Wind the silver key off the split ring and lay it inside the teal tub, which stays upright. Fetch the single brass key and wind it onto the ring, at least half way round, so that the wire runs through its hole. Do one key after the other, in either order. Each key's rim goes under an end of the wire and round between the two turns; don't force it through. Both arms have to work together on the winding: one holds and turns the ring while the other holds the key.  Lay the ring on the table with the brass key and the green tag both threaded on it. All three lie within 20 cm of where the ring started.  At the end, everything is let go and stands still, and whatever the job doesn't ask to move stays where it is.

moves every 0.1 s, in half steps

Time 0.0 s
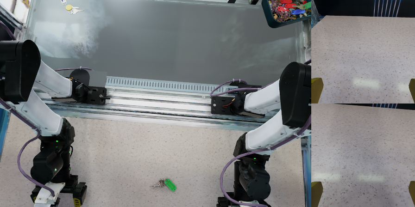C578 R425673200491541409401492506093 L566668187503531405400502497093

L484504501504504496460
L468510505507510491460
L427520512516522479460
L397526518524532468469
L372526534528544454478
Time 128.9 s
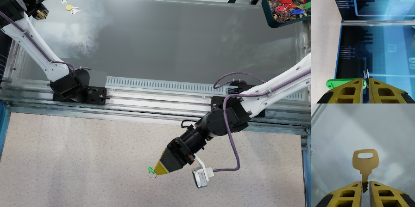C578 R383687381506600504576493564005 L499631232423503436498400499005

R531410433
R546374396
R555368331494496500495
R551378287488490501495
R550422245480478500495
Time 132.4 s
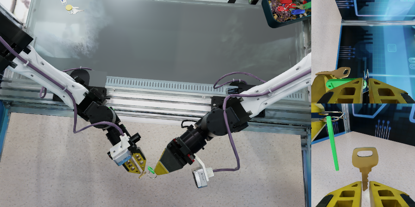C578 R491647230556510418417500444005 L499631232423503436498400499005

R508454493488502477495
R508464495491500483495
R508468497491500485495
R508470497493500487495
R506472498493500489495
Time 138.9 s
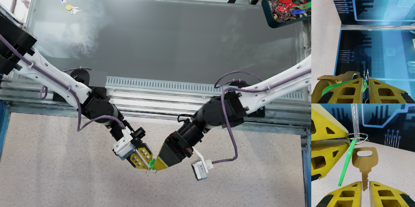C578 R496643233563502422422504438005 L499630235427502431499400499005

R492492497500514496495 L494506500500512498495
R490490499500516496495 L492510503500516498495
R488488497500518494495 L492512503500516496495
R490488497500516494495 L491512507500516496495
R490486497500514494495 L491512507500514496495
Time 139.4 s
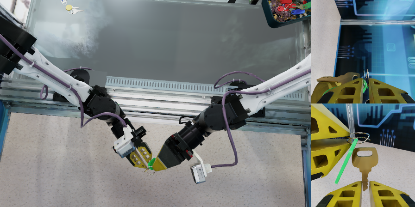C578 R496643234558502418418504442005 L498630235423502436499400499005

R492486497500512494495 L492512507500510496495
R494486496500508494495 L496512504500506496495
R496486496500508494495 L498512502
R496486496500506494495 L498512502
R498486498500504494495 L500512500
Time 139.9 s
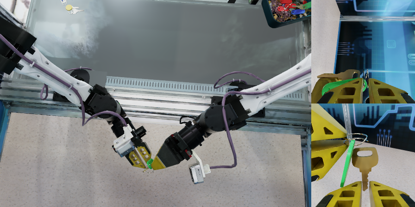C578 R495643234555502417417504445005 L497630236421502439499400499005

R500486498500502494495 L500512500
R500488498 L500512500
R502488500 L500512500
R502488500 L500512500
R502488500 L500512500
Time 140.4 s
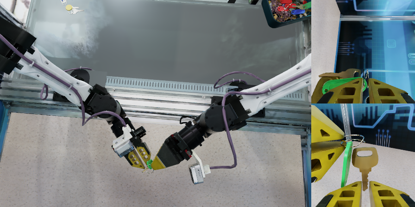C578 R494643234554502416416505446005 L497630236421502439498400499005

R502490500 L500512500
R504492500 L500510500
R502496500 L502506500
R502496500 L502506500
R502496500 L502506500
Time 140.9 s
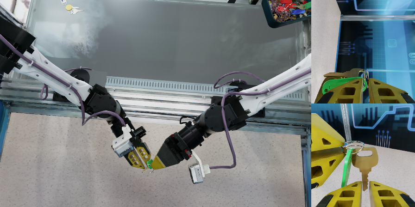C578 R494642233554502416416505446005 L497631236421502439498400499005

R502496500 L500506498
R502496500 L500504498
L500506500
R502496500 L502506500
R502496500 L502506500
L500504500
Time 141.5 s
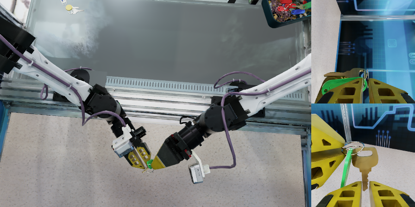C578 R494642233554502416416505446005 L497631236421502439498400499005

L500504500
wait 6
R500496500 L498504502
R500496502 L498504504
R502496502 L498504504
R502496500 L500504500500502498495
R504496498498494500495 L500504498
R505496492498486500495 L502504494500508498495
R509496489498478500495 L501504492502512498495
R509496491498472500495 L501504492502516498495
R512496497498470500495 L500504496502520498495
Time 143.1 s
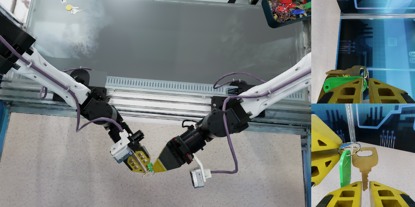C578 R495642231560502420420506440005 L498631234418502442498400499005

R514496503498468500495 L498502502502520500495
R515496507496468498495 L496502506502522500495
R513494511496466498495 L497502510502522500495
R513494513496466498495 L495502512502522500495
R511494517496466498495 L493502517502524500495
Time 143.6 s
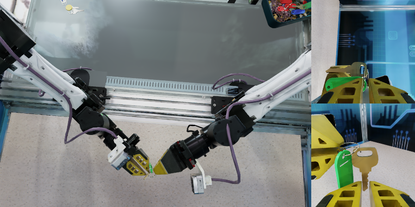C578 R495642230572502431431506428005 L499631233413502450498400499005

R512494521496466498495 L493502519502524500495
R512494523496468500495 L494500521502524500495
R510494525496468498495 L494500523502526500495
R510494525496472498495 L494500523502524500495
R508494523496474498495 L494500525502524500495
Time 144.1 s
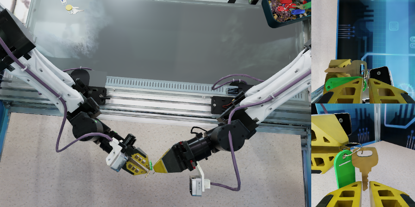C578 R496642232581502441441506419005 L499631235409502459498400499005

R508494521496480498495 L494500523502520500495
R508494519496482498495 L494500521502518500495
R507494517496486498495 L493500519502514500495
R507494515496490498495 L493500517502512500495
R507494513496490498495 L493500517502512500495
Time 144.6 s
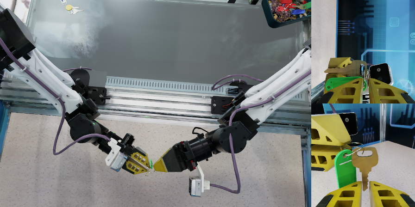C578 R496642233584502446446506416005 L499631235407502463498400499005

R505494512496492498495 L495500514502510500495
R505494510496494498495 L495500514502510500495
R505494508496494498495 L495500510502506500495
R503494508 L497500510502506500495
R502494506 L497500508
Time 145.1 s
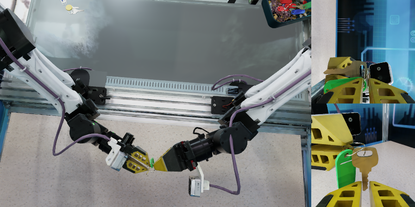C578 R496642233586501448448506415005 L499631236406502465498400499005

R502494504 L496500506
R502494504 L496500506
R500494504 L496500506
R500496502 L496502506
L496502504
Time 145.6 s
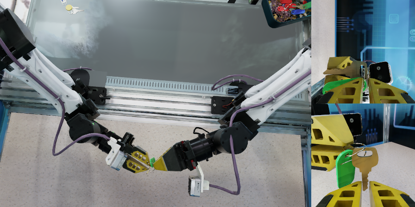C578 R496641234586500449449506414005 L499630236406501466499400500005

L496504504
L498504504
L498506502
L498506502
L498506500
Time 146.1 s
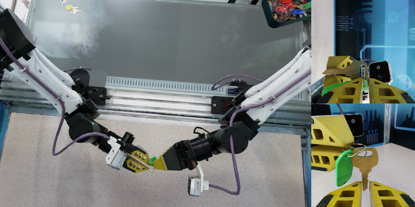C578 R497641234586500450450505414005 L498630237406501467499400500005

L498508500
R500502500 L498508502
R500502502502500500495 L498506502504502498495
R500504506500496502495 L498506506504506498495
R501504508500492502495 L499506510504510498495
R501504516500484502495 L499504518504518498495
R502504522500478502495 L500504524504524498495
R504504528500474502495 L498504530504526498495
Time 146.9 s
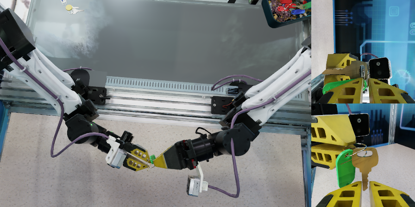C578 R497641236590500456456504411005 L499630239404501473499400500005

R504504530500474502495 L499502532504528498495
R505504534500472502495 L499502536504528498495
R505504534500474502495 L499502536504528498495
R505504536502472502495 L501500536504528500495
R505506538502472502495 L501502538504528498495
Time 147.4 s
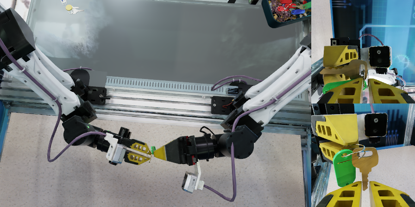C578 R498640242595499470470504405005 L499630245401501490499400500005

R505506542502470502495 L501500540504528498495
R505506542502470502495 L501500540502528498495
R505506544502470504495 L501502540504528498495
R505508544504472504495 L503502538504526498495
R505510544504472504495 L503502536504524498495
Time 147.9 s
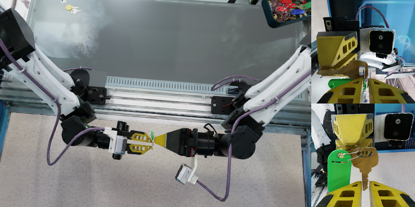C578 R499640250599498489489502401005 L499629254401501510499400500005

R505510542504474504495 L503502534504524498495
R503510544504474504495 L503502534504522498495
R503510544504474504495 L501502536504522498495
R503510544506474506495 L501502536504522498495
R506512546506474506495 L501502536504522498495
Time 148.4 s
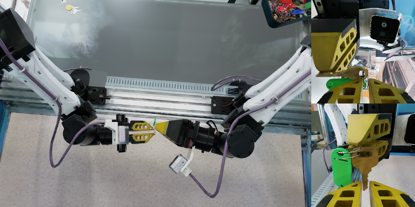C578 R500640259600498508508500400005 L500629263404501529499400500005

R504512530506484506495 L500502522504512498495
R502512526506486506495 L499502518504510498495
R502512522508488505495 L497502514504508498495
R502512522508488505495 L497502514502508498495
R501512516508492505495 L497500508
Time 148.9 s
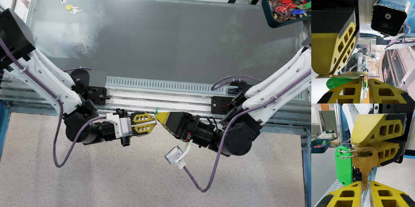C578 R501639265598498520520498402005 L501629269408501540499400500005

R501512512509494507495 L496502504502502498495
R503514512511494507495 L496504502504502498495
R503514514511494507495 L496504504504502498495
R503514508511496507495 L496504500
R500514506511498507495 L496502496502498498495
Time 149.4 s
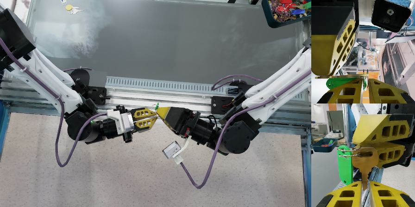C578 R501639269597498525525498403005 L501629272411501545499400500005

R500514504511498507495 L494502494
R502514500511500507495 L493502492
R500514498511500507495 L493502491502494498495
R502514496511502509495 L495504486502492498495
R502514494511504509495 L495504486504492498495
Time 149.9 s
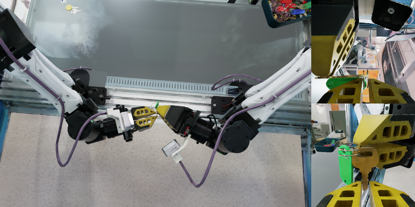C578 R501639270596498527527497404005 L501629273412501547499400500005

R502516494513504509495 L495504486504492498495
R502514494513504509495 L495504486504492498495
R502514494513504509495 L495504486502492498495
R502514494513504509495 L495504488502494498495
R502514494511502507495 L495502490502494498495
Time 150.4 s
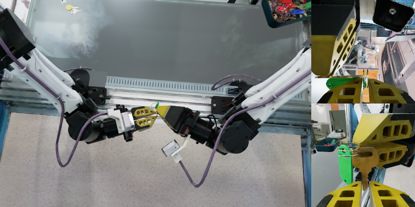C578 R501640270596499527527499404005 L501629273412501547498400499005

R502510496508502505495 L495500492
R502508496506502504495 L496498494
R502506496504502504495 L495496492
R502504496 L497494492498496502495
R502504496 L497494492496496504495
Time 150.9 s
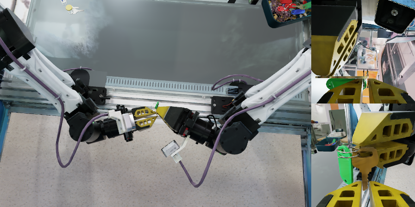C578 R501641270596499527527501404005 L501630273411502547496400497005

R502502496 L498492494496496504495
R502502496 L498492494496496504495
R502502496 L498492494496496504495
R502502496502502500508 L498492496496496504495
L498492496496496504495
R500500496502502500514 L498494496496498504495
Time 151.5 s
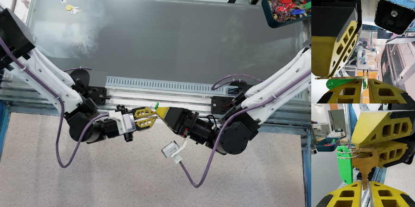C578 R501641269596500527527503404008 L501630272411502545496400497005

R500502498500502500506 L500494498496498504495
R491502493500502500500 L508494501496504504495
R483502485502504500500 L518492505496510506495
R476496480525504506500 L524492498496510506495
R472490480547504510500 L526494496494510504495
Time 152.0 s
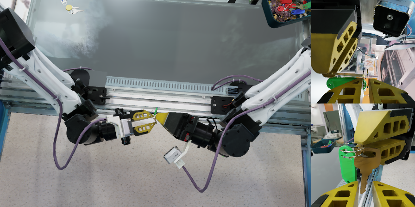C578 R500641266598500522522509403012 L501630268408502539497400496005

R477480488579502516500 L524498498496508504495
R481472493604500520500 L520498500496508504495
R486470495620500523500 L518500499496506504495
R489472493630500526500 L518500497496504502495
R489476491636500525500 L518502497496504502495
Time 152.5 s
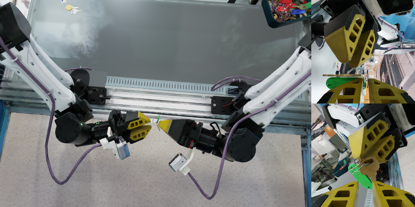C578 R497634263598497517515564425012 L502630263406501535498400496005

R491480487642502525500 L516502495496502502495
R491482487636502523500 L514502497496502502495
R493482487630502522500 L512500497496502502495
R501486492600502516500 L508500503
R508494495573502512500 L503500510496504502495
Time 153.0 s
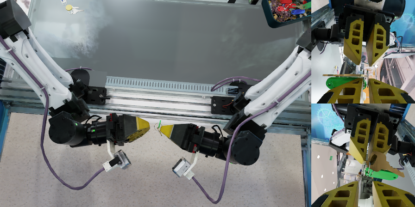C578 R497630261599497514505599486012 L503630260405501531498400496005

R510502501545502508500 L499502514496504502495
R510502503525500506500 L497500516496504502495
R506500504512500503500 L499502516496506502495
R502498500506502502500 L503502518496508502495
L505502516496508502495
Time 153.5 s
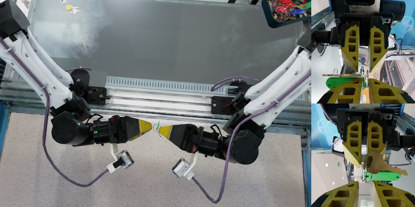C578 R498630261599497513503600501012 L502630260404501529498400496005

L505502518496508502495
L505500518496508502495
L505500516494508502495
L503496514494508502495
L503494512494506502495
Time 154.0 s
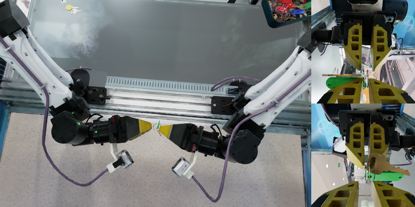C578 R498630261599498512502600501012 L503631260404501529497400496005

L503494510494506502495
L503494508496504502495
L502494504
L502494502
L502496502
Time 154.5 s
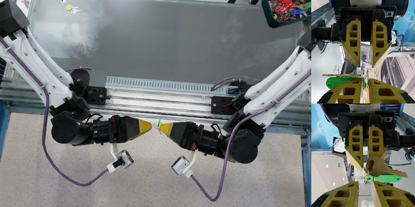C578 R498630261599498512502600502012 L503630262405501532498400498005

L500496500
hold
hold
hold
R506500502 L504500500500502500495
R512502503500502500500 L508502499500504500495
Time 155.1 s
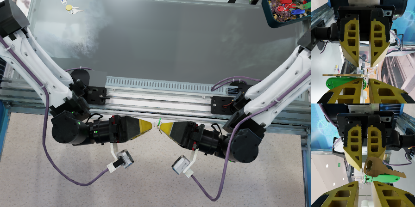C578 R498630262599498513502600502012 L503630262405501533499400498005

R521502506502506500500 L514502503500508500495
R524504504502508500500 L518504505500512498495
R524504500504510502500 L522506502502510498495
R520506494504512502500 L520506502502510498495
R517506493504512502500 L518506505504510498495
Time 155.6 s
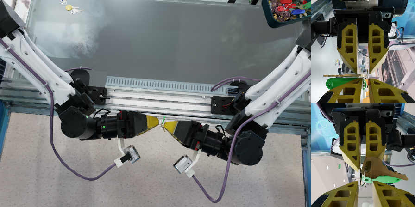C578 R503630264599498511502600503012 L506630263407501538499400500005

R518506495504512502500 L518506505504510498495
R514506495502510502500 L514508503504508496495
R509506493502508502500 L506508504506504496495
R506506494502506502500 L500508502506502496495
R506506496 L498508502506500496495
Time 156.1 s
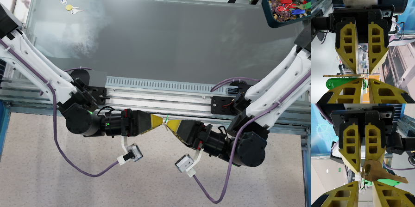C578 R505630264600498507502600503012 L508630264409501542500400501005

R504506498 L498508500506500496495
R504506498 L498508498506500496495
R502506498 L498508498506500496495
R502506498 L498508498506500496495
R500506498 L498508498508500495495
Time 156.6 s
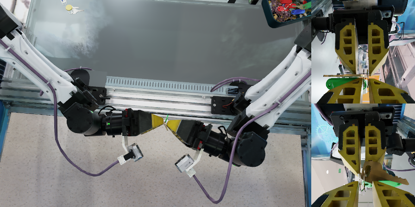C578 R506630264600498506502600503012 L508630264409501542500400501005

R500506498 L498508498508500495495
R500506498 L498508498508500495495
R500506498 L498506498506500496495
R500506498 L498506498506500496495
R500504498 L498504498506500498495
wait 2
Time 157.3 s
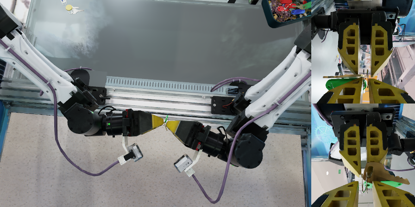C578 R506631264600499506501600505012 L507631264409501542497400497005

hold
L500496500
L500496500
hold
hold
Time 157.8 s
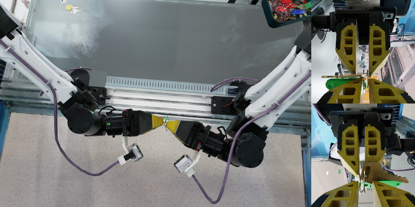C578 R506631264600499506501600505012 L507630264409501542498400498005

hold
hold
R508498503500502498500 L508502503498502500495
R514498505500506498500 L514502505500506498495
R516498505500508498500 L518502505500508498495
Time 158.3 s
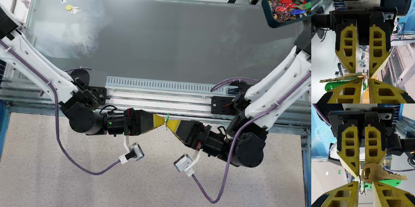C578 R507631265600499505501600504012 L508630264410501543498400498005

R516496503502510498500 L521502506500510498495
R516496499502512498500 L523502506500510498495
R516496501502512498500 L523502508500512498495
R516496501502512498500 L523502508500512498495
R510496497502510498500 L519502507502508498495
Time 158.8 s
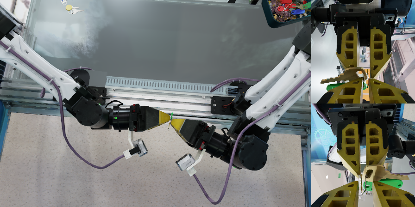C578 R510631266600499501501600505012 L511631265412501548498400499005

R506496496502506498500 L512500505502506498495
R502496494 L510498503
R502496498 L508498501
R500494498 L508498499
R500494498 L506498500
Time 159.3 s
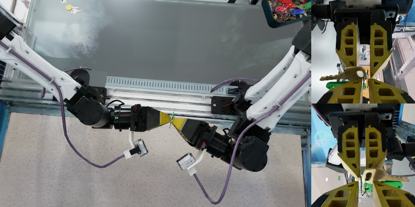C578 R510631266600499499501600505012 L512631265413501550498400498005

R500494500 L504498500
R500494500 L502496502
R500494500 L502496500
L500494498
L500494498
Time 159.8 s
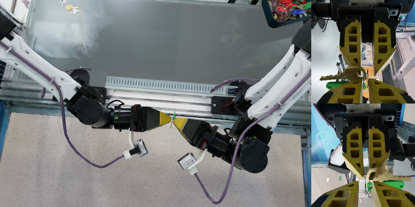C578 R510631265600498498502600505012 L512631266413501550497400497005

L498494498
L500496498
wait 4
R500500502
R500498502 L500498498498498502495
hold
hold
